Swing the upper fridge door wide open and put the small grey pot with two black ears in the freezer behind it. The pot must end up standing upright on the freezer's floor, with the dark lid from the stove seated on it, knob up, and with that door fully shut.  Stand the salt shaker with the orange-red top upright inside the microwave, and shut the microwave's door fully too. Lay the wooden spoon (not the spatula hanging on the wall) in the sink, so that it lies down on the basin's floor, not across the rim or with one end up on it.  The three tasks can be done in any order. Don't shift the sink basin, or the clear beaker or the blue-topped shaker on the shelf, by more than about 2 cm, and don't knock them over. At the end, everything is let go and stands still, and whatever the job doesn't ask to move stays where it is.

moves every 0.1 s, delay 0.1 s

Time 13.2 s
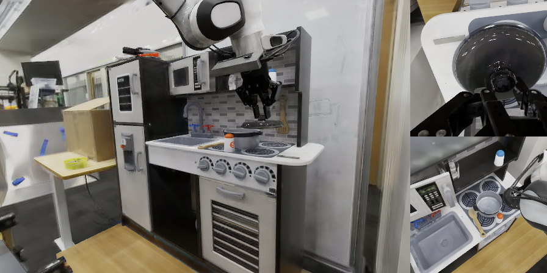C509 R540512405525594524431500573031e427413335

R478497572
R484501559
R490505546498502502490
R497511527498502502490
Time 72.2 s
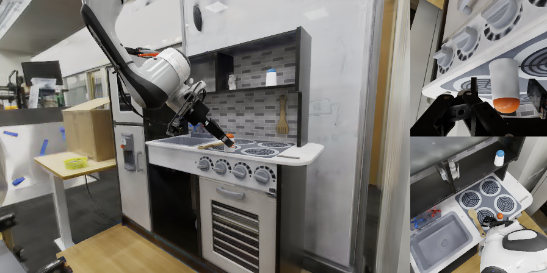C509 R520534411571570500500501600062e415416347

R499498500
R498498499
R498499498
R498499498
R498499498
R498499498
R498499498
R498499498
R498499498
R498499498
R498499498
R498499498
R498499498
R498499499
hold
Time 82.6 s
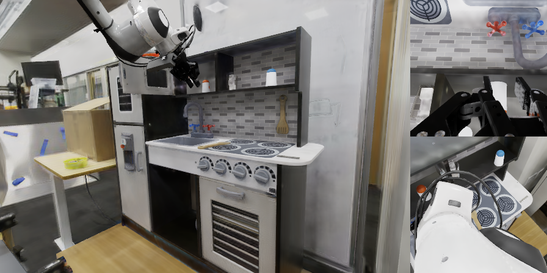C509 R489482463546572551425501566030e410404333

R435488438495510506486
R436488437494510506500
R438487438494511506500
R440487439495511506500
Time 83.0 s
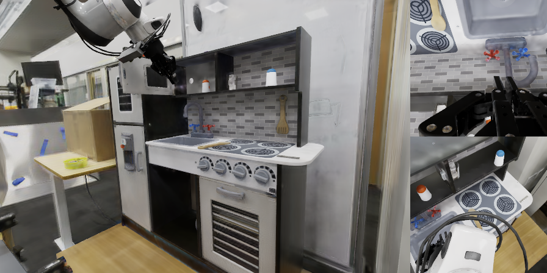C509 R468479445545579541432500573010e398394316

R440486441495511506500
R437486447496511505500
R434486452497511505500
R429488471499511504500
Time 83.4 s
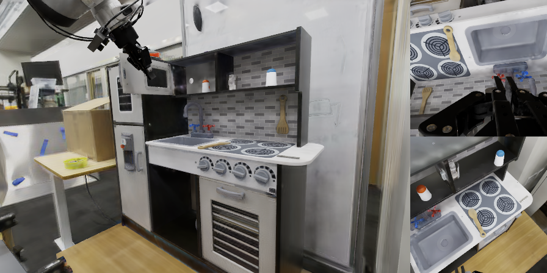C509 R451477428544584531441502580010e389391300

R426490488500512503500
R429493514502512500500
R433496535503511498500
R439498552504510496500
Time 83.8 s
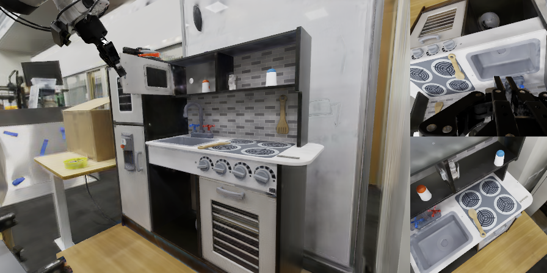C509 R428476424546585526450501586010e384391295

R445498565504509494500
R448500573504509494500
R449501578504509494500
R463501580504509495500
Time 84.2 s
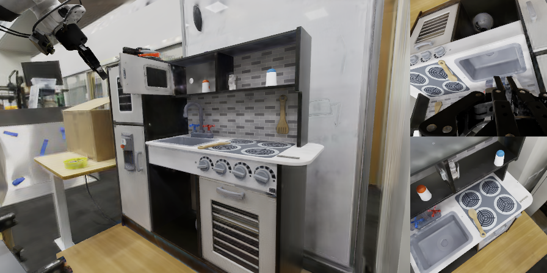C509 R411476436553582523457502590010e384392305

R476501580504509497500
R500500579503509498500
R518500578503509499500
R525500561503506500500
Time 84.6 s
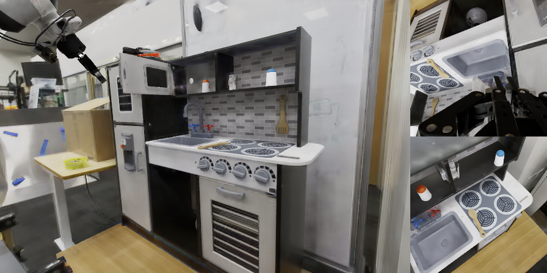C509 R407476452557580520463503593010e386395321

R526500544503503500500
R529499517502499500500
R532496498502495500500
R538494486502491500500
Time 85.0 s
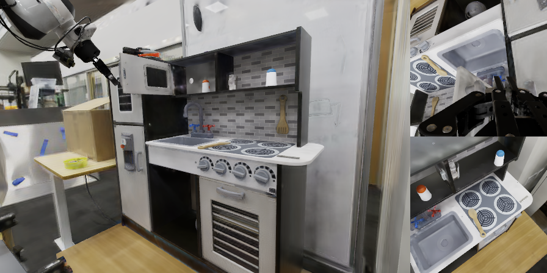C509 R416478457558580518467503594010e389397327

R543494476503489500500
R547495470503488500500
R548495469502487500500
R549496472502487501500
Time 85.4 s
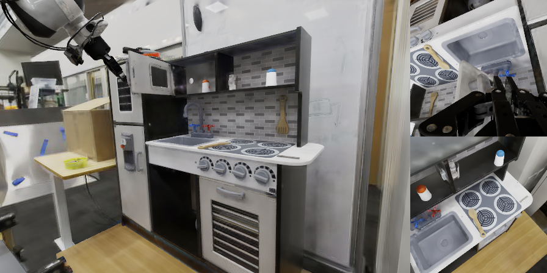C509 R430478449556579523459502591010e390394319

R549496477502487501500
R550496483502487501500
R551496488502487501500
R552496495502487501500
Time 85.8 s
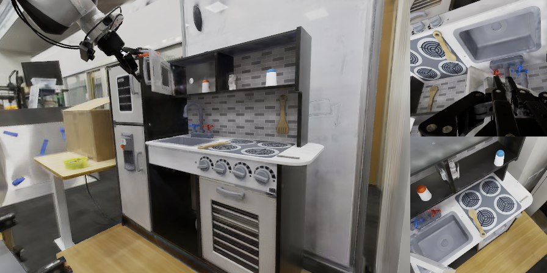C509 R447478440554580528450502587010e391392311

R554496500502487501500
R555496506503487501500
R557496511503487500500
R558497519502487500500
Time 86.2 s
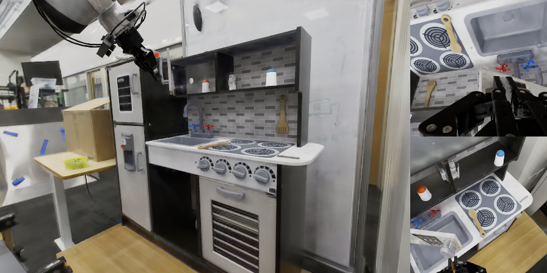C509 R462477437550580533443501582010e393392310

R559499525502487499500
R560498534502487499500
R562497540502488499500
R562497546502488498500
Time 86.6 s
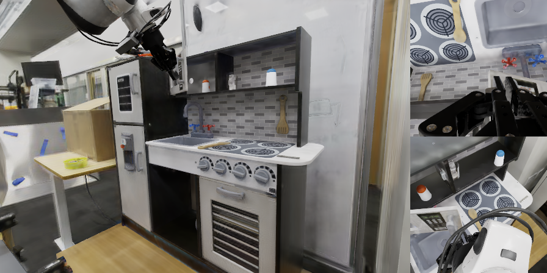C509 R479477438544581539434500575010e399394314

R561497549503488498500
R553498548503490498500
R544498546503491498500
R535497542503493498500
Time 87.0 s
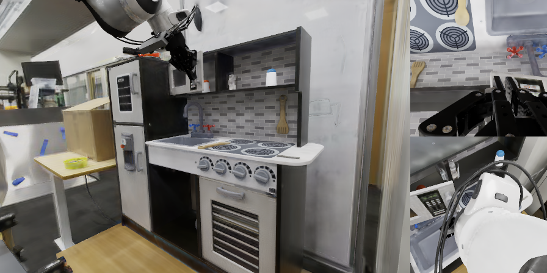C509 R492478444541581542429500570010e405397321

R529497538503493498500
R524496533503495498500
R520497529502495499500
R518497526502496499500
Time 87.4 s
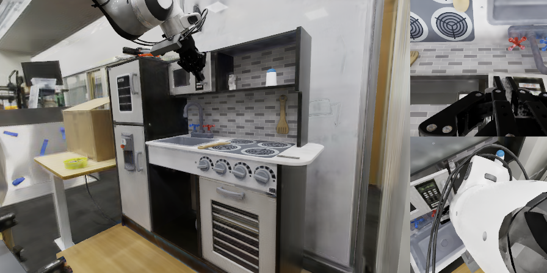C509 R499478450540580544425501566010e410401327

R517497524502496499500
R514498521502497499500
R512498518
R510498516
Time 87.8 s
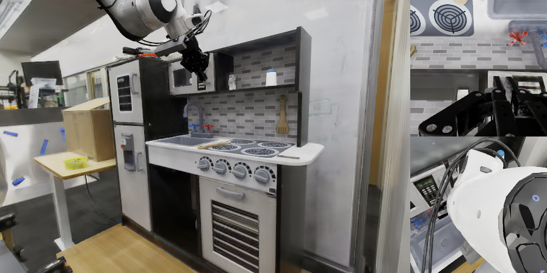C509 R501477452540580545424501565010e412402329

R509498515
R508498515
R508498515
R508498513
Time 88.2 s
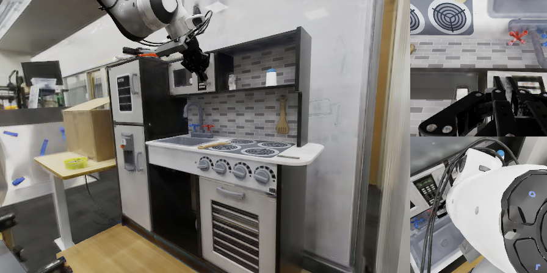C509 R501477453540580546424501565010e413403329

R507497510
R504497506
R503496504
R503496504
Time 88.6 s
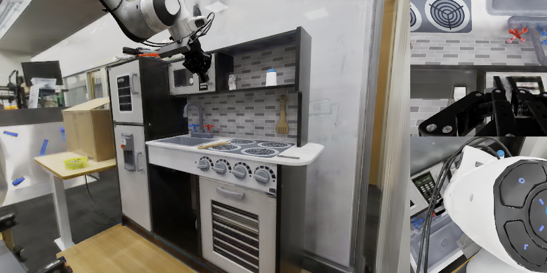C509 R502478455539580546423500564010e414404330

R503496504
R494499491
R486502478
R476514460500502501530
R466525442498503502530
R462540433496506504527
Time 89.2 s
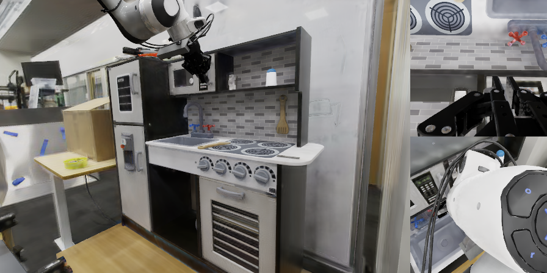C509 R500482451538580546423500564023e413402328

R463550430494509505517
R468559433494511506507
R471564439494512506500
R484564452495511506500
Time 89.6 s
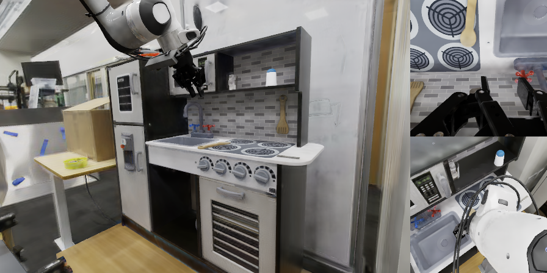C509 R493499435536586536428501569040e411400325

R496563464496510505500
R509552481499507502500
R518543494500505500500
R518532501501503499500
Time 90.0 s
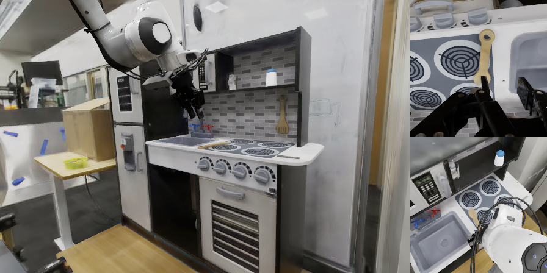C509 R495516427533589530432500574040e414402328

R518521506501502499500
R515512506502502498500
R512507504502502498500
R507503502
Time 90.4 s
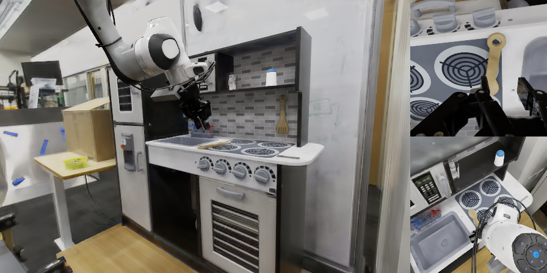C509 R499523429533589530433500574040e418407332

R504501499
R501498498
R500497497
R500497496
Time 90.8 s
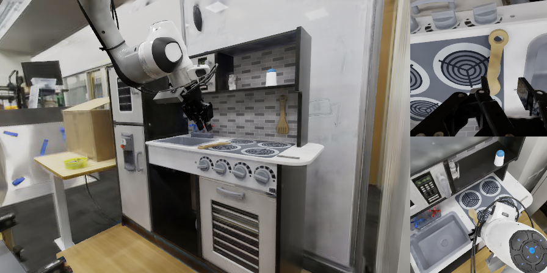C509 R500524429534589530433500575040e419408334

R500497496
R499498496
R497499496
R495500496
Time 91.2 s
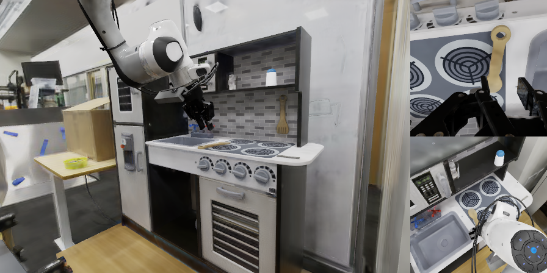C509 R502523429535588531434500575040e419408333

R494500497
R495499497
R496498498
R498497498
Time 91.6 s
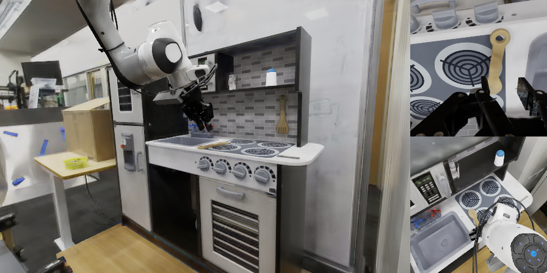C509 R500524429535588531434500575040e419408333

R499497498
R500497498
hold
hold
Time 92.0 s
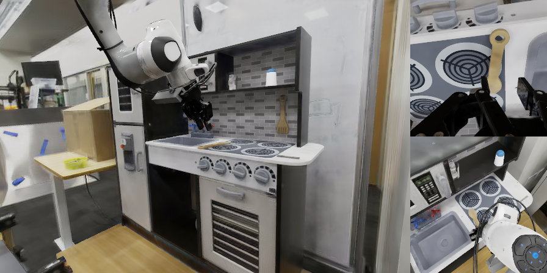C509 R500523428535588531434500575040e418407333

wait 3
R505513504
R509525509499501500500
R514535512
R518541518
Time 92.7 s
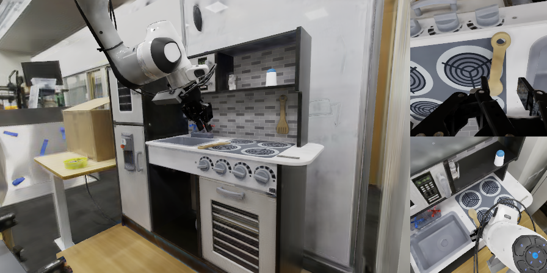C509 R500525428535589530435501576040e419408334

R519537521
R519532522
R517524520
R515518518
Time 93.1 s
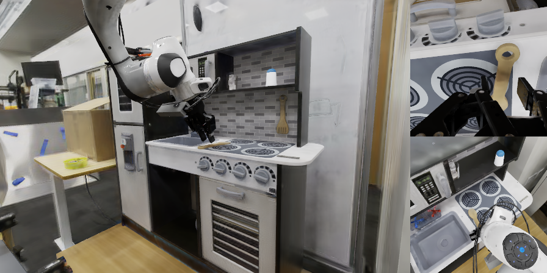C509 R503536430535589528435501576040e423414339

R513512516
R510508514
R509506512
R508505511
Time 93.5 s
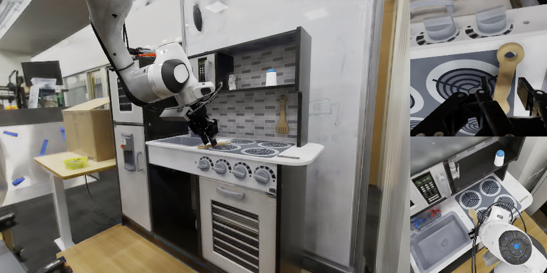C509 R504537431535589529435501576040e424416341

R507505510
R507505510
R506505509
R504504506
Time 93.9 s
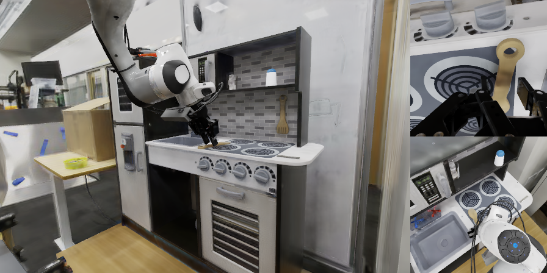C509 R505538433535589529435501576040e425417342

R503502504
hold
hold
R499498499
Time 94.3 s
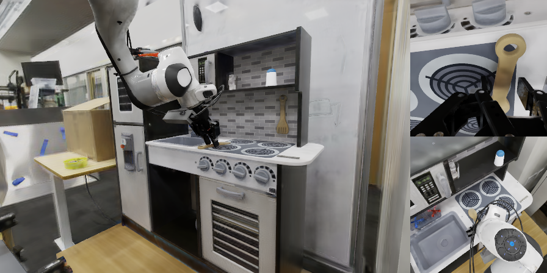C509 R507539434536588530435501576040e425419343

R499499498
R498499498
R498499498
R498499498
R498499498
R498499498
R498499498
R498499498
R498499498
R498499498
R498499498
R498499498
R498499498
R499499498
hold
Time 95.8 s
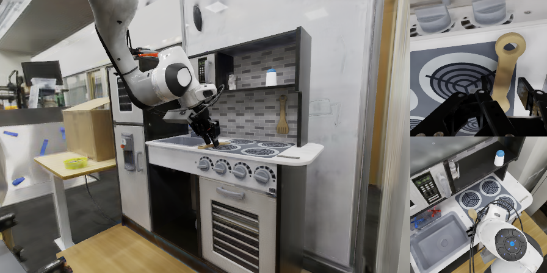C509 R506539434536589530435501576040e425418343

hold
hold
hold
hold
R500501500500500501460
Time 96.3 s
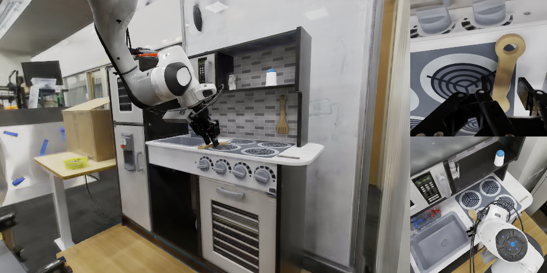C509 R506538434536589530435501576040e425418343

R500501500500500501460
R500501500500500500463
R500501500500499500473
R500501500500499500482
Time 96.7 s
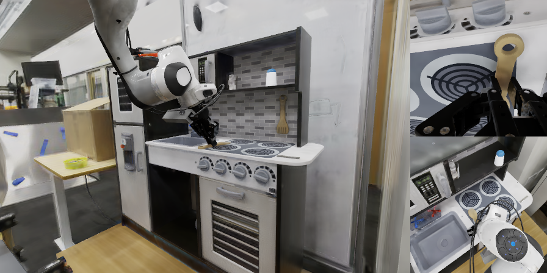C509 R506538434536589530436500576018e425418343

R500501500500499500483
R500501500500499500483
hold
hold
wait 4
